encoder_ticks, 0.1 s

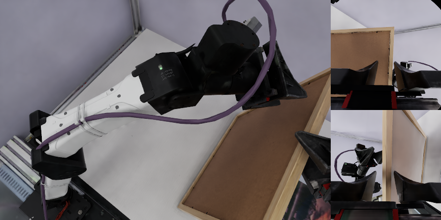R joints 5 79 90 -31 -35 61, 369 -144 396, 70 65 -29, -2 -39 -92, 58. L joints -37 119 138 -38 5 -71, 447 -78 400, 71 -63 -31, 3 -42 91, 55. Camera 137 -6 756, 37 26 -89, 57 -82 0
2104,2952,3071,1694,1648,2744,58,1629,3403,3624,1621,2100,1238,55

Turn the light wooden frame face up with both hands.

2118,2948,3071,1691,1677,2751,58,1644,3406,3625,1620,2138,1252,56
